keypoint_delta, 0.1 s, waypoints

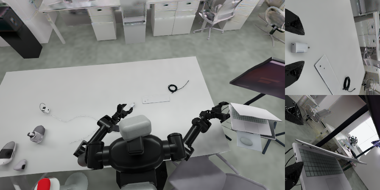R 725 1158 489, 93 20 30, 12 60 -79, 84. L -153 1307 588, 43 50 76, 87 0 -49, 61. Camera 1415, -1 88 48, 100 2 0

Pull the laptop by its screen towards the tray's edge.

R519501513514503472490513496 L501500500503500498496500503
